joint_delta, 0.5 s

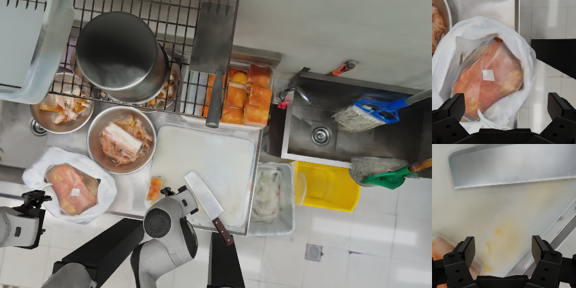R joints 8 4 24 -146 -4 149 42, 383 -59 115, -1 -1 -100, -79 -62 1, 60. L joints -1 -40 0 -154 -1 111 44, 323 297 309, -4 -1 -100, -100 0 4, 85. Camera 562 -169 1118, 6 0 -100, 16 -99 1

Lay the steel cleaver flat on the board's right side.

R476388475376592524760501
